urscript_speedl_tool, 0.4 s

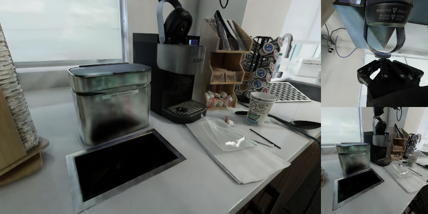R -1 -123 701, -49 72 49, -72 0 -70, 0. Camera 320, 2 42 91, 100 -5 0

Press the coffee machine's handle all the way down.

speedl(in_tool([0.011, 0.000, -0.020, 0.01, 0.00, 0.00]), a=5)
rq_move(255)
